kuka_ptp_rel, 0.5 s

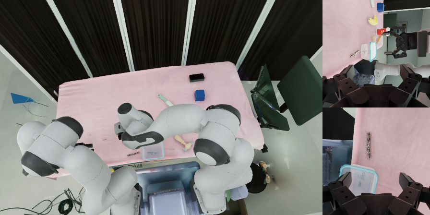R joints 4 9 48 -134 -2 134 -90, 286 150 142, -12 -2 -99, 98 16 -12, 85. L joints 32 21 28 -132 -38 75 36, 256 403 166, 5 -97 -25, 0 -25 97, 85. Camera -114 18 1243, 48 -3 -88, -11 -99 -2

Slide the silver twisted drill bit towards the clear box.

R: PTP_REL {A1 -0.33, A2 0.11, A3 0.28, A4 -0.01, A5 -0.11, A6 0.05, A7 0.08}
R: GRIP(85.0)
